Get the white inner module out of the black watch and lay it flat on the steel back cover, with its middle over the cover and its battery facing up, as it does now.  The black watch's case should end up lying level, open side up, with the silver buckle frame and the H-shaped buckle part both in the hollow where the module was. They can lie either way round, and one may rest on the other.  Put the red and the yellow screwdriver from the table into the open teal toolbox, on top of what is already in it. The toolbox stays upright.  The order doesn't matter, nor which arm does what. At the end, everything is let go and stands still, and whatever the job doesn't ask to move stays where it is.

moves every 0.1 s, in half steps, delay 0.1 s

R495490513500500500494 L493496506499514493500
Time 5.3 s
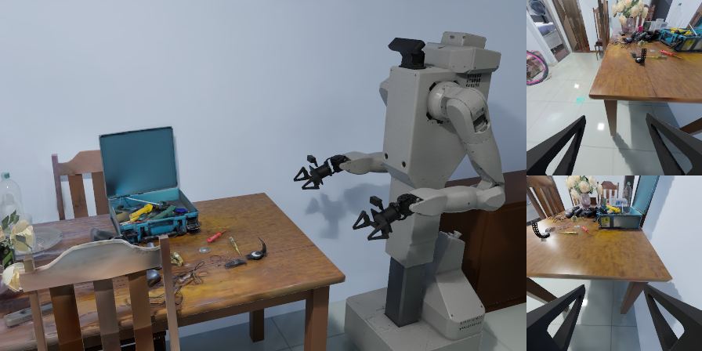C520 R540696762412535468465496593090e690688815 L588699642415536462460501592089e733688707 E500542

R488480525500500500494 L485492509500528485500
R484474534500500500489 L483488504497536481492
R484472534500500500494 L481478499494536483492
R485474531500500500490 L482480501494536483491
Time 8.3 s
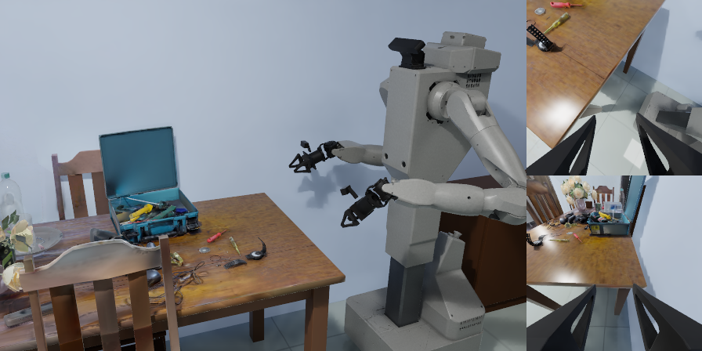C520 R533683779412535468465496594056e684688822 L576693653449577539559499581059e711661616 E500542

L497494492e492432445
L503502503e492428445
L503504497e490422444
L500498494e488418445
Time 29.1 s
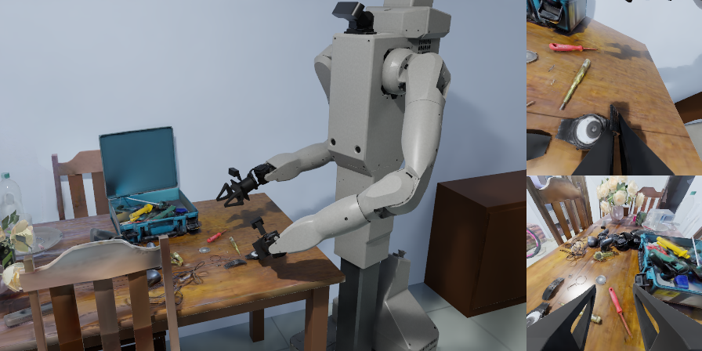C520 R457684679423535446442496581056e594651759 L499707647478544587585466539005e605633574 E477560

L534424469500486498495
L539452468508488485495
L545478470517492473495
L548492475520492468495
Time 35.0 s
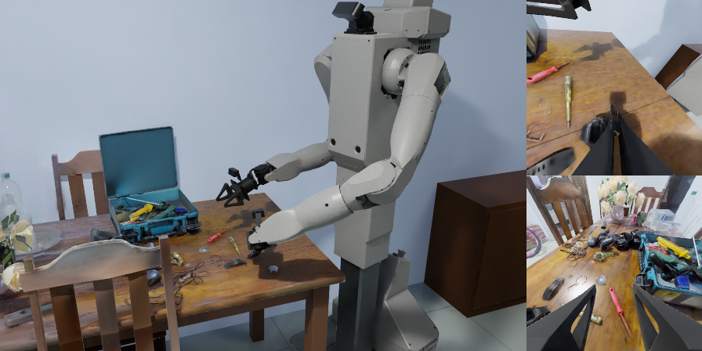C520 R457684679423535446441496581056e594651759 L501706641508548587599487498005e589627575 E477560

L515512506503498505495
L517514506501500504495
L513510507503502505495
L514512503501502504495
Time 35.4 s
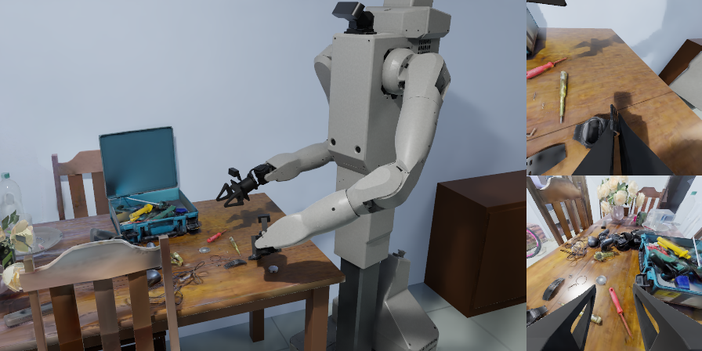C520 R457684679423535446441496581056e594651759 L503708641506547588600491498005e593629576 E477560

L512514503501500504495
L514514503501500504495
L514514501501500504495
L512510501
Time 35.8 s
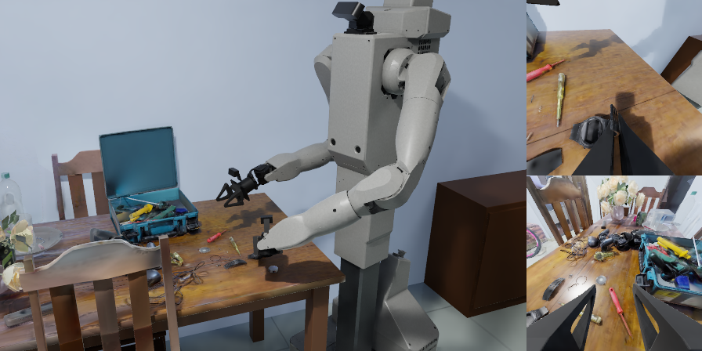C520 R457684679423535446441496581056e594651759 L504710642504546588600494498005e594630576 E477560

L508506500
L506502501
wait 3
L502500500500500500519
L502498500500502500519
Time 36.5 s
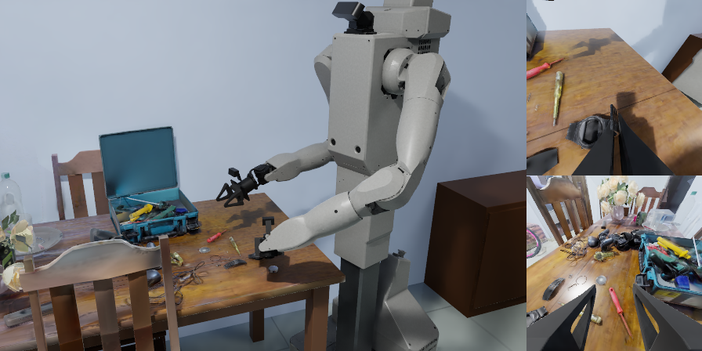C520 R457684679423535446441496581056e594651759 L505711642504546588600495498007e595630576 E477560

L502498500500500500516
hold
hold
hold
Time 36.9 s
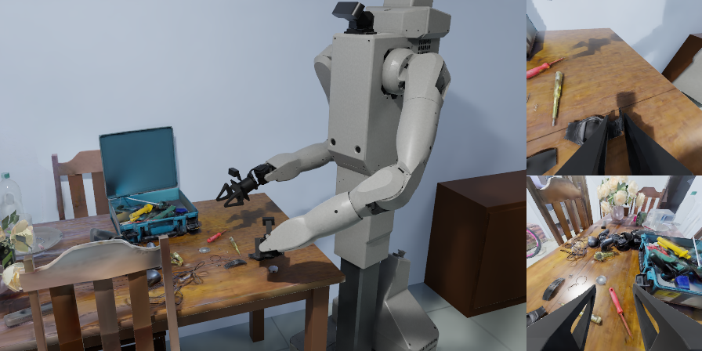C520 R457684679423535446441496581056e594651759 L505711642504546588600495498022e595630575 E477560

hold
L499488471
L500478442
L499482448
L491480454492490500500
L496480466484486496500
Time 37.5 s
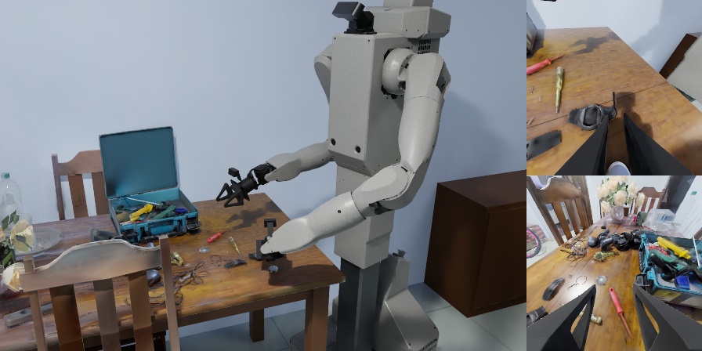C520 R457684679423535446441496581056e594651759 L506710632502549587600494501022e598628571 E477560

L503476472477480494508
L505478470473476493508
L507480465471472493509
L509482465471474493505
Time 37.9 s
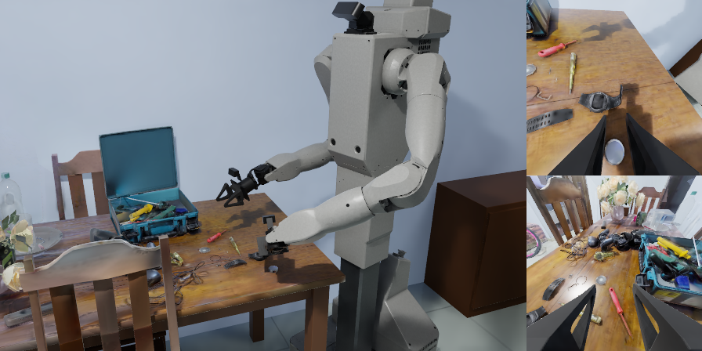C520 R457684679423535446441496581056e594651759 L505707628491563577598490519031e604623564 E477560

L510482469473474493508
L509480473473474493506
L509480473473474491508
L506478475473474493505
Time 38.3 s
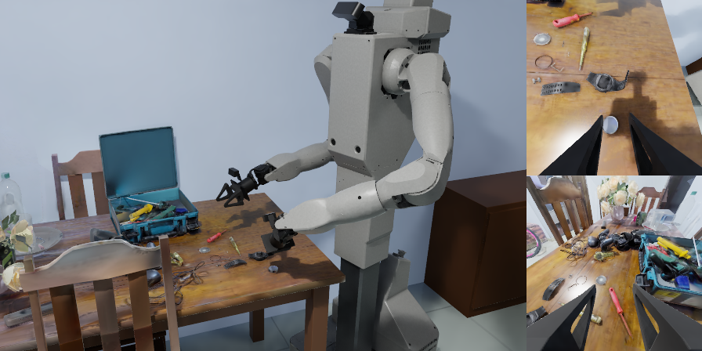C520 R457684679423535446441496581056e594651759 L508705622483578560592490539039e611619558 E477560

L502480474471474493507
L503482478471474493505
L501486480473474493508e512502501
L500490484473474493506
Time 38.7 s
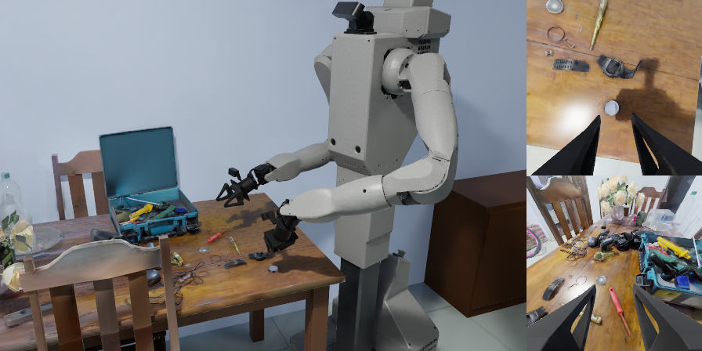C520 R457684679423535446441496581056e594651759 L508703617478589539582496557047e615618557 E477560

L504514493483484496500
L506530501495496497500
L501528502
L498524500
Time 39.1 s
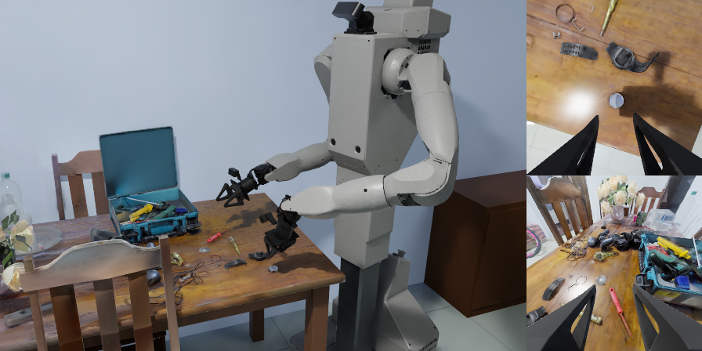C520 R457684679423535446441496581056e594651759 L509707615478593530578498563050e615620558 E477560

L495516505
L494514507
L496514507
L497514505
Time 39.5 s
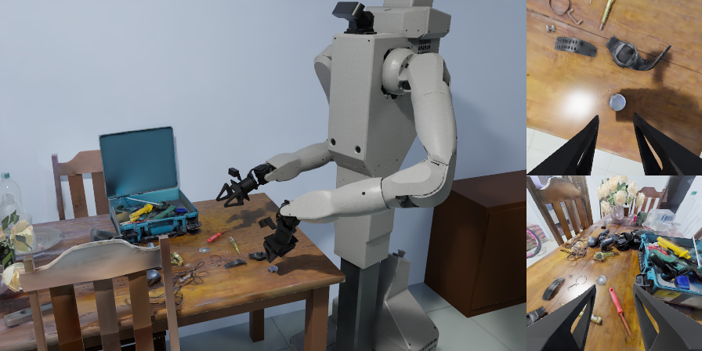C520 R457684679423535446441496581056e594651759 L508710615478593530578498563050e614621559 E477560

L497514503
L497512505
L499508506
L499502506
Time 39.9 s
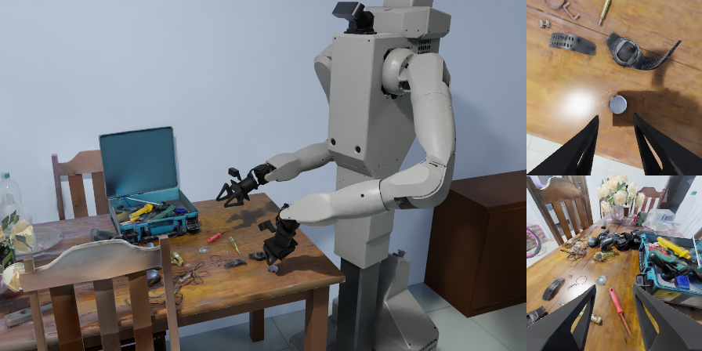C520 R457684679423535446441496581056e594651759 L508713615478593530578498563050e614622560 E477560

L497498503
L498496501
L498496501
L498496501
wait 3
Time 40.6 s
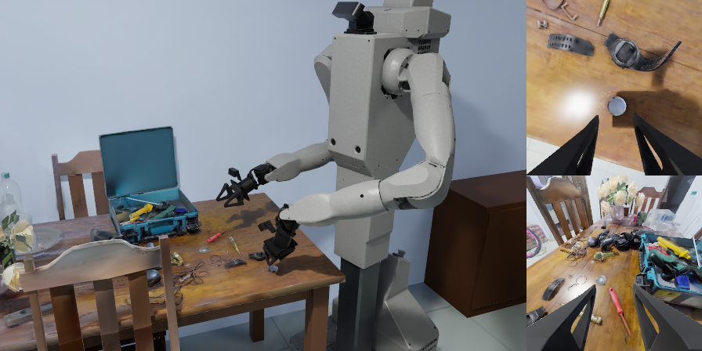C520 R457684679423535446441496581056e594651759 L508713616478593530578498563050e614623561 E477560

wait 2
L497510505500498502500
L496520509
L496526516
L498520516500498500500
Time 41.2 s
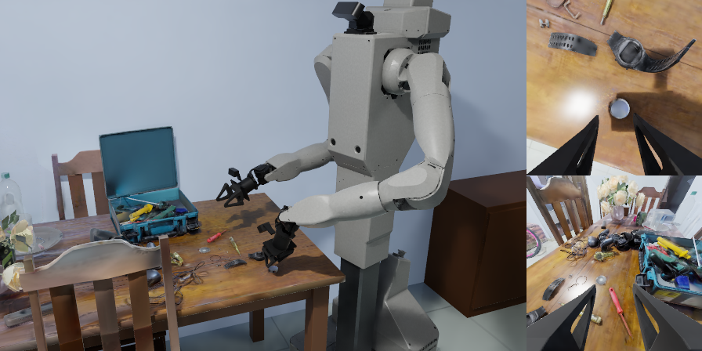C520 R457684679423535446441496581056e594651759 L507716617476593530577499564050e613624562 E477560

L498512510
L500510506
L502512500
L500512500
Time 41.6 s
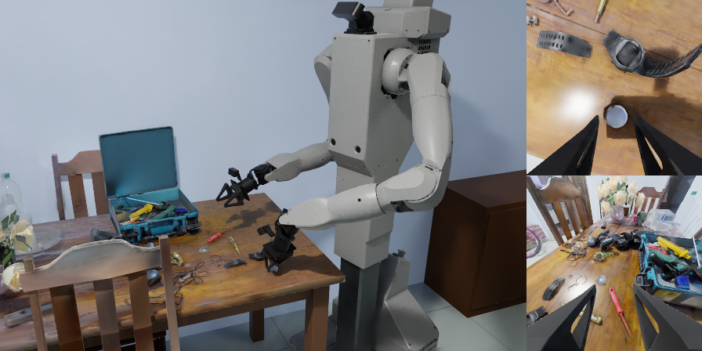C520 R457684679423535446441496581056e594651759 L507719618476593529576500564050e612626564 E477560

L500514502
L501512502
L501506502
hold
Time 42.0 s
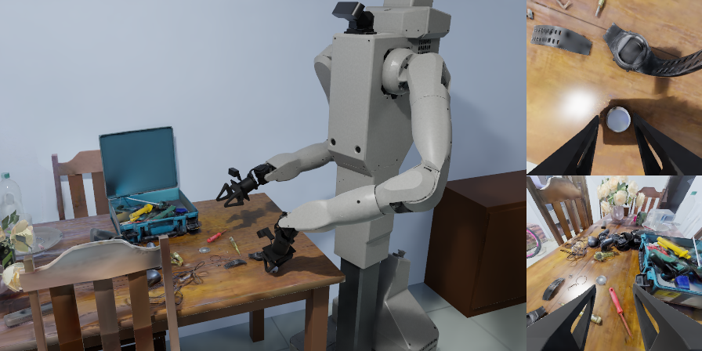C520 R457684679423535446441496581056e594651759 L506721618476593529576500565050e612627565 E477560

L502498500500500500495
L500498500500500500495
L501498502500500500490
L501498502500502500490
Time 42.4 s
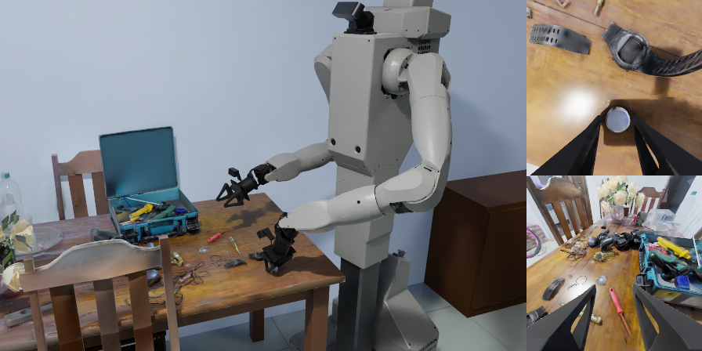C520 R457684679423535446441496581056e594651759 L506721618476593529576500565043e612627565 E477560

L501498502500502500490
L500496500500500500490
L498496500500500500490
L500496500500500500490
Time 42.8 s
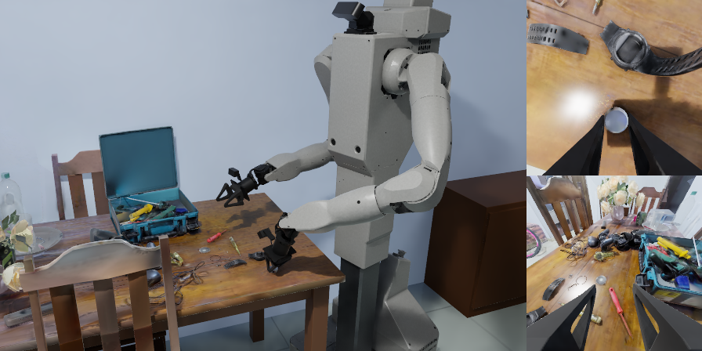C520 R457684679423535446441496581056e594651759 L507721618476593529577500564034e612627565 E477560

L498496500500500500495
L498496500500500500495
L500496500500500500495
L500496500500500500505
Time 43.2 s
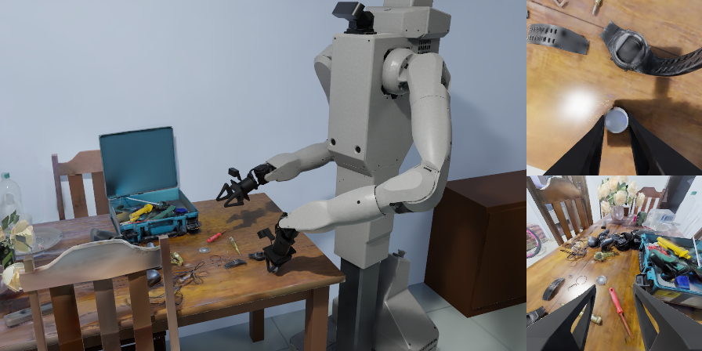C520 R457684679423535446441496581056e594651759 L507721618476593529577500564034e612627565 E477560

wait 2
L500480500516498496500
L500464502531496491500
L494452499538494489500
L494456484533494490500
L499458489533494490500
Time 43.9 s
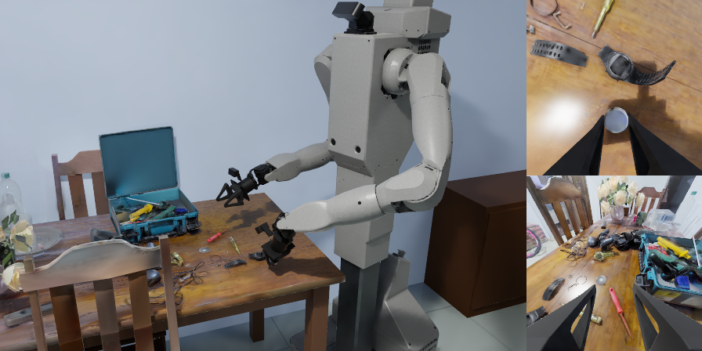C520 R457684679423535446441496581056e594651759 L506713620482585550575479563034e612626564 E477560

L499458496536494488500
R523496483498488510500 L500458500538494489500
R544492466495476519500 L498460500536494488500
R561496455495468521500 L498460501536496488500
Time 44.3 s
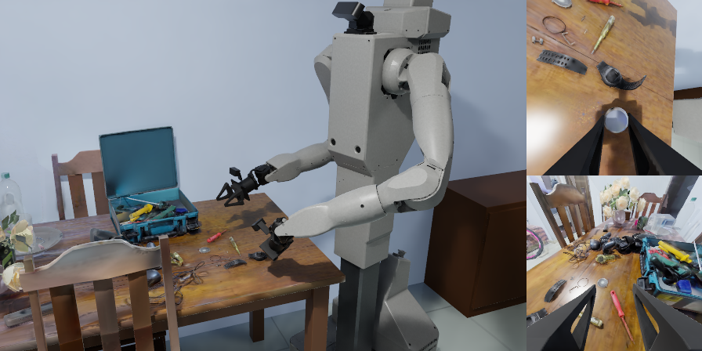C520 R461681674426527439435495576056e594650761 L506704621486570570570458557034e612625563 E477560

R558502465497470522500 L497462503536496488500
R554496466496470524500 L495462505537494491500
R554494464496470526500 L493460513537494491500
R557494461496468524500 L492464516538496489500
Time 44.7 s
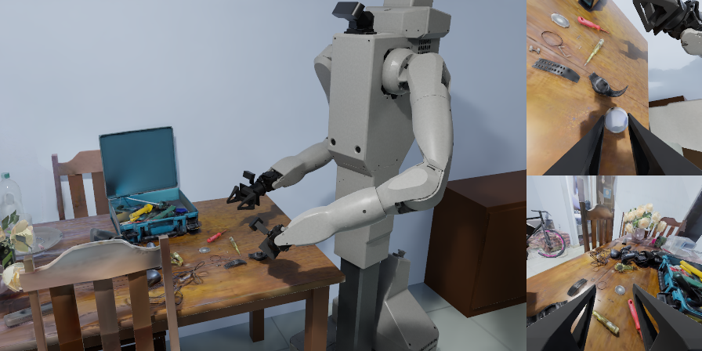C520 R472681665437513423422485561056e594648767 L505696621488551585565439546034e611626564 E477560

R555496462496470524500 L491466518538496489500
R555494460496470524500 L487466519536494488500
R553494460494470523500 L486464521538494489500e481508518
R556494458494468523500 L486466521538496487500e478510521
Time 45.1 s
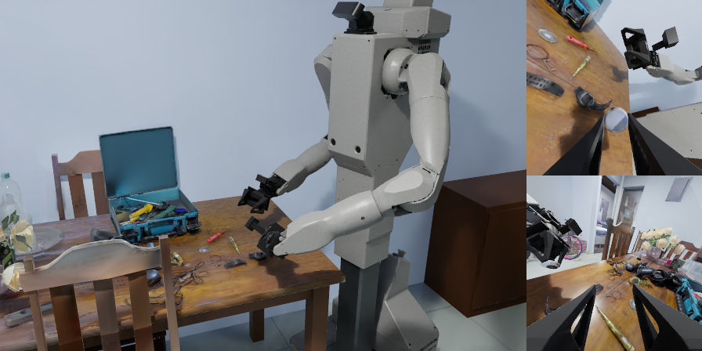C520 R485680657454501411414474545056e591647770 L503689624488527595558424529034e608628568 E477560

R547492460494470525500 L486470521534498488500
R527492476496482516500 L488480516520498493500
R521494481497486512500 L490482516520496495500
R526494478497484514500 L493480513522496493500
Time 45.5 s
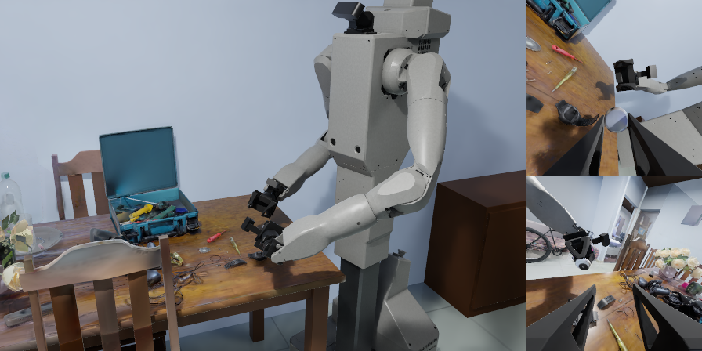C520 R492679652467492406412465533056e586648771 L501684628488510599554417515034e605631571 E477560

R531494477499482514500 L493482511522496493500
R519494482499486512500 L496490509514498493500
R514494487498490510500 L495486511514500495500
R511494488498492508500 L494484509514500495500
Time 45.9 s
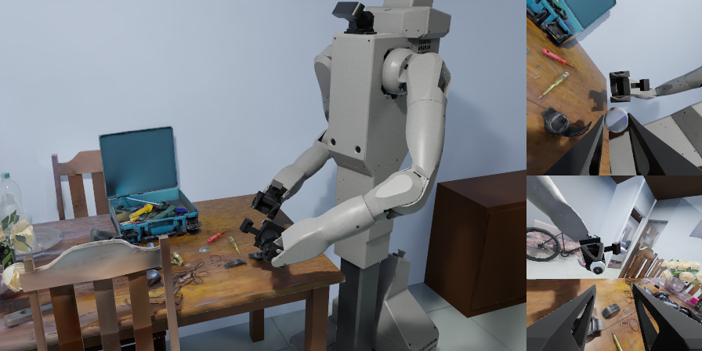C520 R497679648478488403413458525056e584648771 L500681629487499599550414506034e604632574 E477560

R513496489499492506500 L494486507511498497500
R513496489499492506500 L496490507511498497500
R511496490499492506500e477496509 L498490508511498497500
R511496490499492506500e475496510 L496490507512498495500
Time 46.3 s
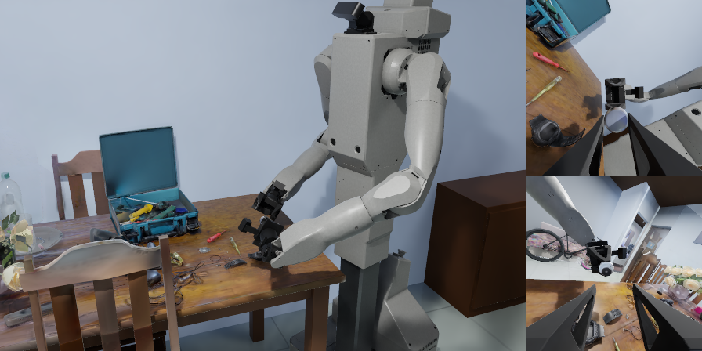C520 R500679645484486402413455521056e582649771 L499679630486492599548412500034e603633575 E477560

R506496493500494506500 L497490505509498496500e494496500
R498496500 L497494503e495492497
R498494500
R498496501 L499496498
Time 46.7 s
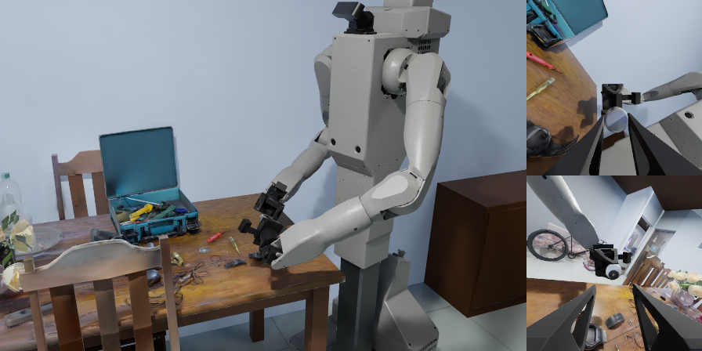C520 R502679644487486402413453518056e580649771 L499678631485487598546411496034e602634576 E477560

R498496501
R498496501
R498496500
R498496500
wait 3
R498496477
R496496458
R493494453
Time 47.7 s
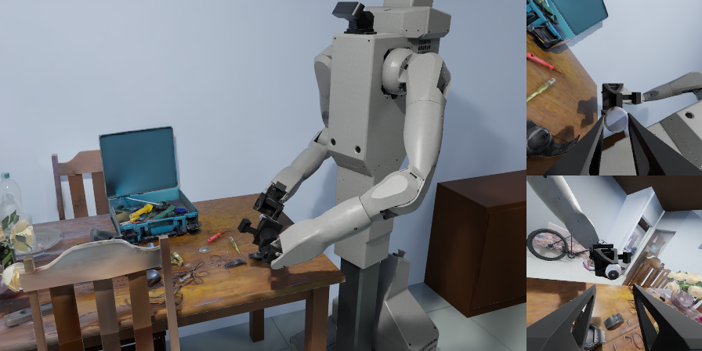C520 R501679642487487402414452518056e579650770 L499678631485488598547412496034e602633576 E477560

R494492457
R494496467
R494500474e484504488
R497498481e485500494
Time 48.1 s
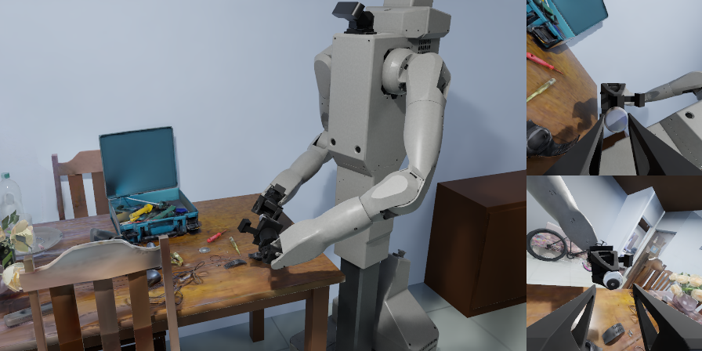C520 R500678635487486402414453519056e577652765 L499678631485488598547412496034e602633576 E477560

R498498483
R495500488
R495500486
R496498483
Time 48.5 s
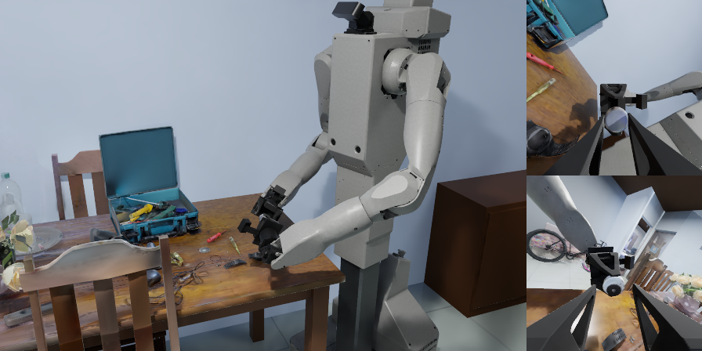C520 R499677632487486402414452518056e575653763 L499678631485488598547412496034e602633576 E477560

R498500483
R501500488e490498498
R501500494e493496502
R502500499500500498495
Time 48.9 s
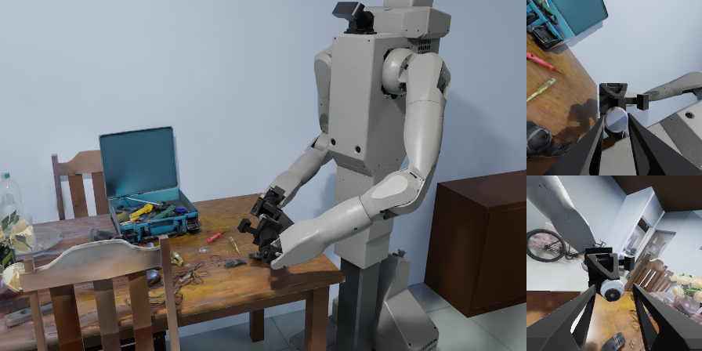C520 R500677629487485402414453518056e574653762 L499678631485488598547412496034e602633576 E477560

R498502501500500498495
R498502501502500499490
R500500502502500500490
R500498502500500500490
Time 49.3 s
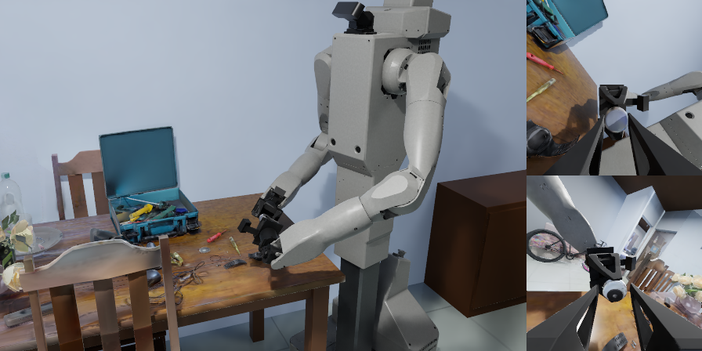C520 R499678630487486402414453518042e574653762 L499678631485488598547412496034e602633576 E477560

R502498500500500500490
R500498500500500500490
R500496500500500500490
R500496500500500500490
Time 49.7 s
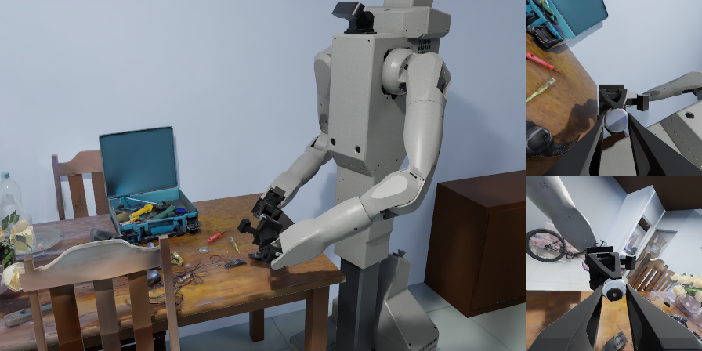C520 R499678630487486402414453518034e574653762 L498678631485488598547412496034e602633576 E477560

R500498500500500500495
R500498500500500500495
R500498500500500500495
R500496500500500500505
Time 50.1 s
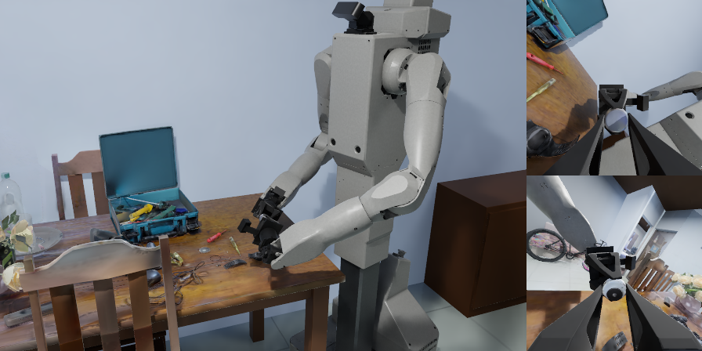C520 R499678630487486402414453518034e574653762 L498678631485488598547412496034e602633576 E477560

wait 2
L500498500500500500520
L500498500500500500520
L500498500500500500514
hold
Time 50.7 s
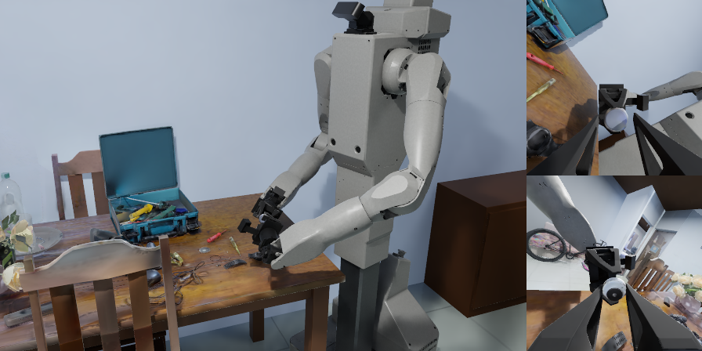C520 R499678630487486402414453518034e574653762 L498678631485488598547412496052e602633576 E477560

hold
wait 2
R504500526 L496496474
R506502551 L492494449
R489510553515500498500 L500494428
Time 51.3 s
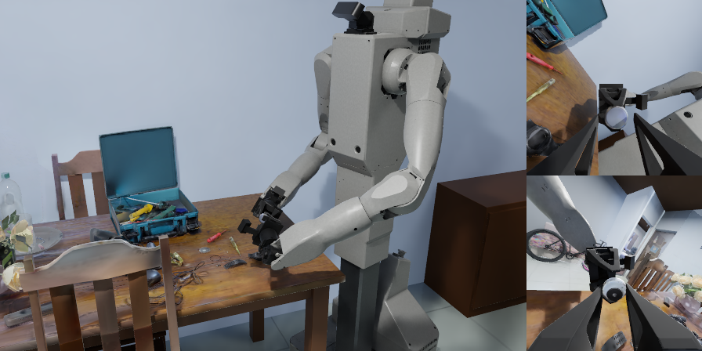C520 R499677633487485402414453519034e573652765 L498677628485486598546412495052e602633575 E477560

R473522541532498496500 L509496422
R477510519523498498500 L511498447
R466496512518500501500 L523504450
R460506511526500496500 L534504447e514474468
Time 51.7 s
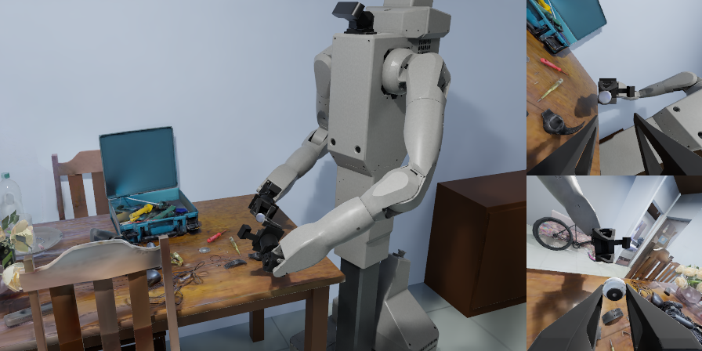C520 R494682640487503401413452510034e570649772 L500676615484487598547412496052e602629571 E477560

R469508509524498496500 L531502452e512474470
R462500511523498500500 L527498441
R455506514529498499500 L528490431
R465504510523498498500 L524496444
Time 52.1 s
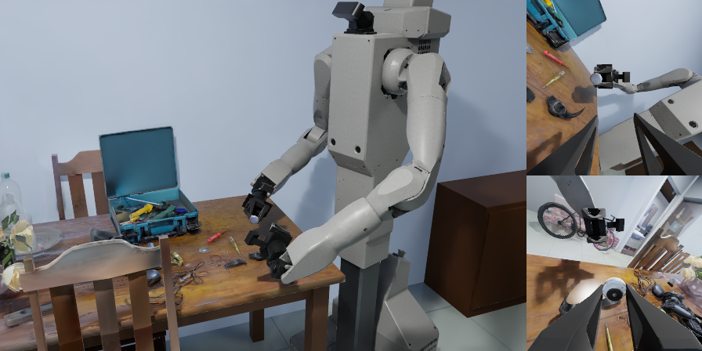C520 R489685641489523403411455499034e564648774 L506677607485486598547412495052e605626567 E477560

R459500508523500500500 L529500443
R458508510528500497500 L534500438
R465504508523498498500 L530502448e506474477
R458502510525498498500 L524500452e497464470
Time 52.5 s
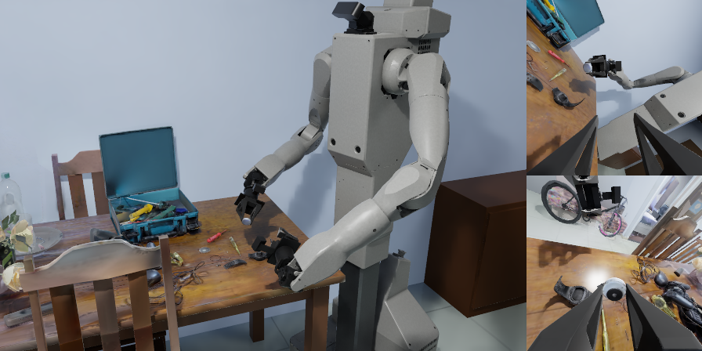C520 R481687644490539408410458492034e555647775 L512677596485487598547412495052e607623563 E477560

R451510515533498498500 L519494455
R463504509523498500500 L509488463
R457498508522498501500 L500488475e479458476
R455510514532498498500 L495490488
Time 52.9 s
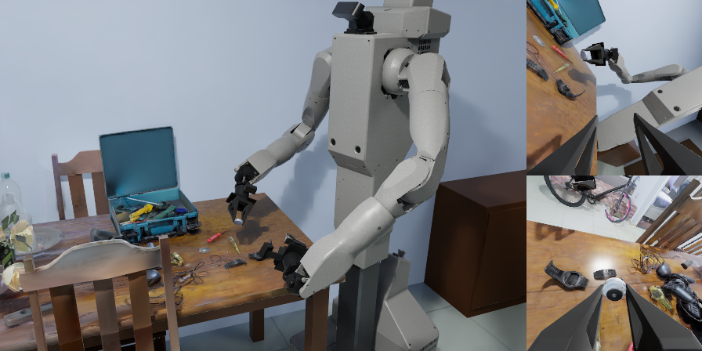C520 R474689646492555417409461483034e545645775 L516678590484488598546411496052e606617558 E477560

R448520518540498496500 L493490494
R432506516537500499500 L494490500
R428502517537500499500 L497496503
R435506514538498497500
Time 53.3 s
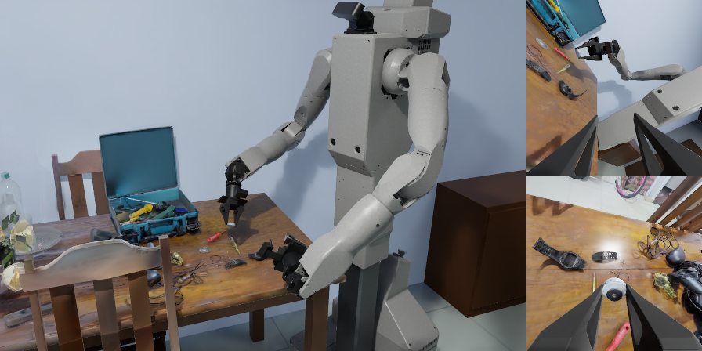C520 R466694650497576435408472472034e532643771 L515677589484488598547412497052e604614557 E477560

R436510515538498497500
R432506516537500499500
R430504515537500499500 L500496498
R430504515537500499500
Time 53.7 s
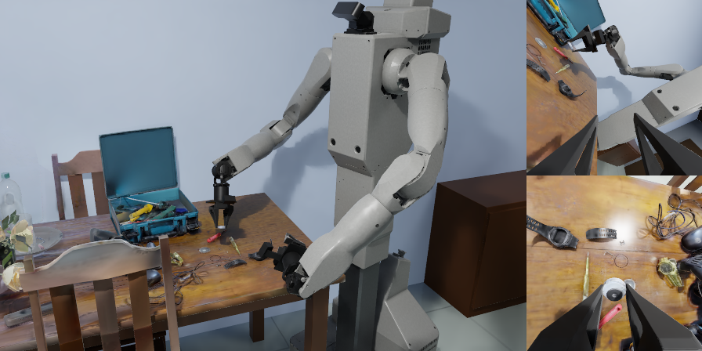C520 R457699653501591458408485464034e518639765 L515677590485488598547412496052e604614557 E477560

R435502513535500499500
R451496508523500500500
R449496508523500500500
R467498508516500500500
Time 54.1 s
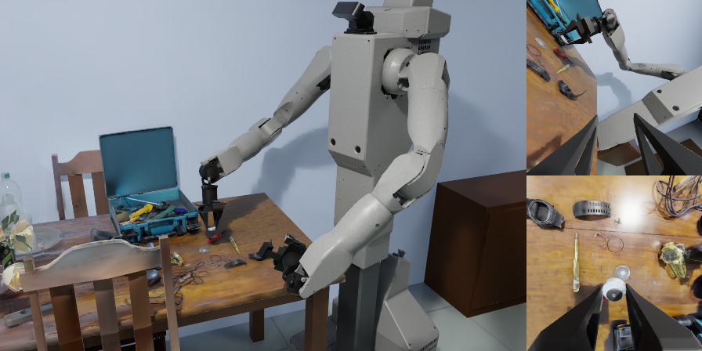C520 R448700655504597477408494461034e507636757 L516678590485488598546411496052e604614557 E477560

R467512506518500501500
R468512504516500500500
R472518505517500498500
R483512496506500500500
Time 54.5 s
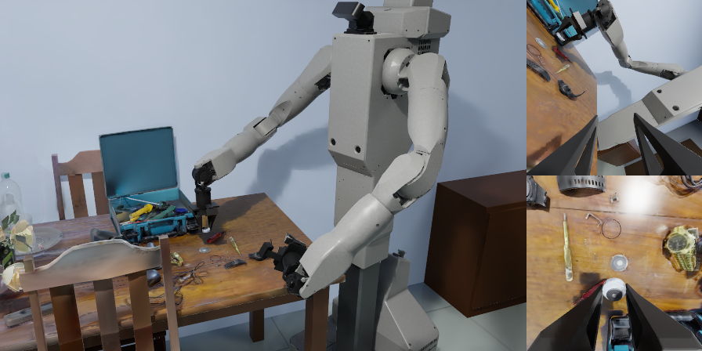C520 R443705659505599490408501460034e502634752 L516677589484488598546412496052e604614556 E477560

R491512494
R499514498
R500516500
R500516500
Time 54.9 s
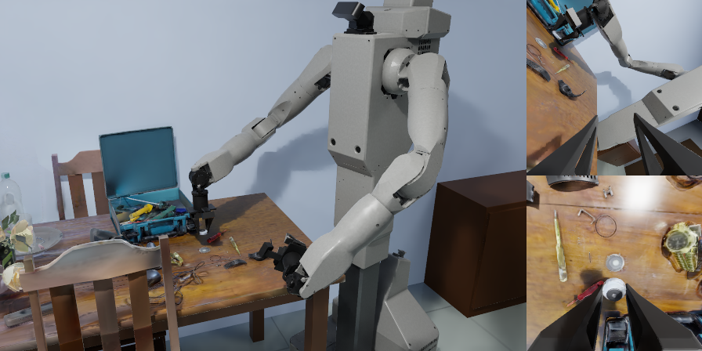C520 R441706658505599490408500461034e502634749 L516678589485488598546412496052e604614556 E477560

R500518498
R502518499
R502510499
R502504500
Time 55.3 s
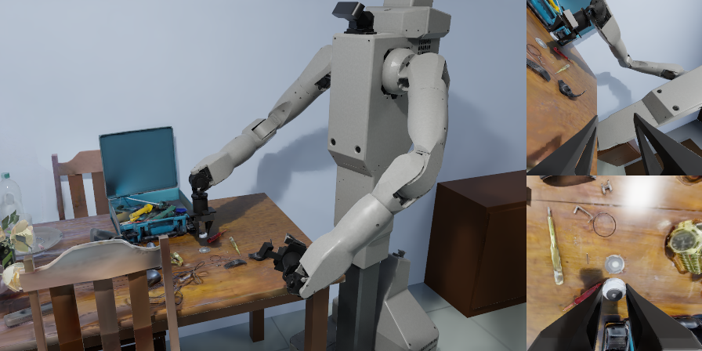C520 R441709658505599490408501461034e502635748 L516678589485488598546412496052e604614556 E477560

hold
hold
R504518491
R506532483
R511534480
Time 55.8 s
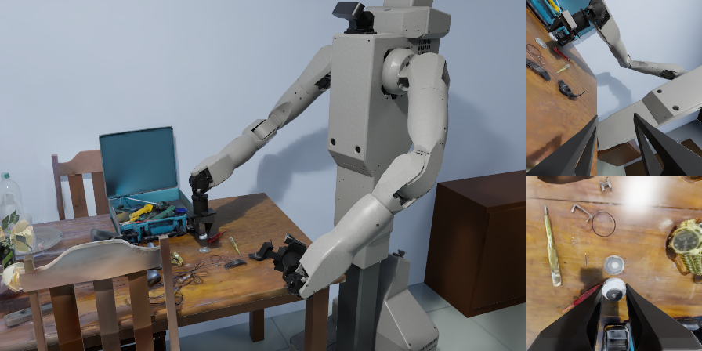C520 R441712657504599490408500461034e503636747 L516678589485488598546412496052e604614556 E477560

R511526480
R504520484
R499516489
R498512491
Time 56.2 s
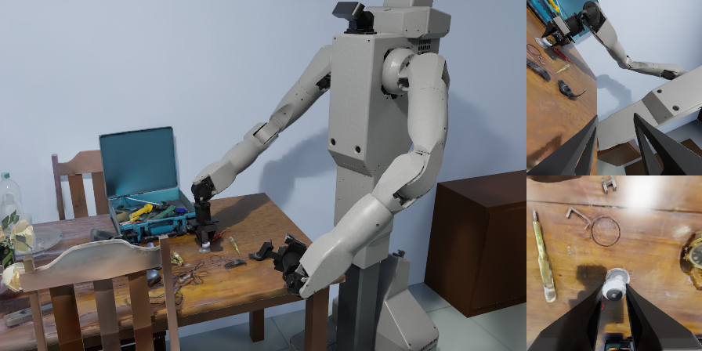C520 R443718655505599491408501461034e505638744 L516678589485488598546412496052e604614556 E477560

R500510494
R499512496
R499512496
R500512498
